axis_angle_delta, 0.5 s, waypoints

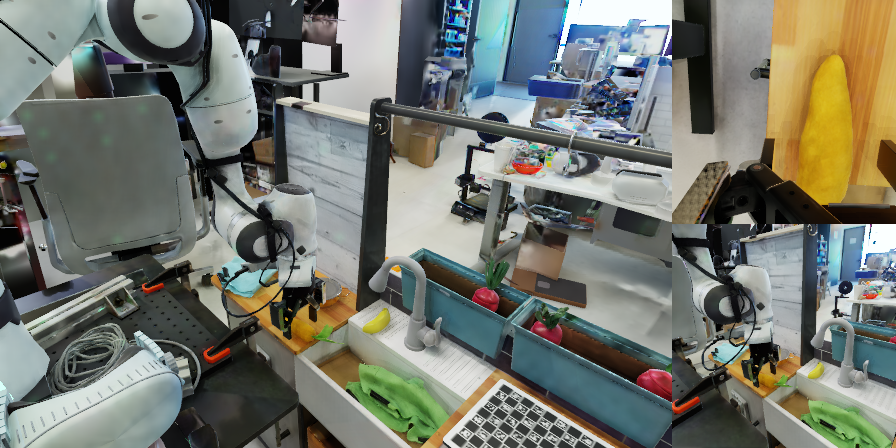R 516 -38 20, 0 0 -100, 100 9 0, 72. Camera 83 -651 663, 59 67 -45, 75 -66 0

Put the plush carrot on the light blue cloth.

position: -0.2 0.0 0.1; rotation: -0.25 0.87 0.43 0.2; gripper: 3.2
